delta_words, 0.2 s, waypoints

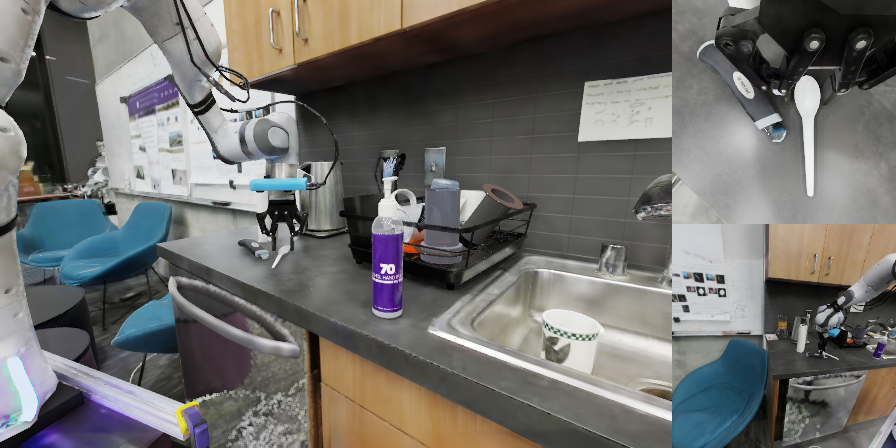R -146 221 833, -2 98 -19, 100 1 -6, 45. Camera 240, -1 19 98, 100 3 0

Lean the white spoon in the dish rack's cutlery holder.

R right 3 down 6 near 1 tipaway 1 open 1
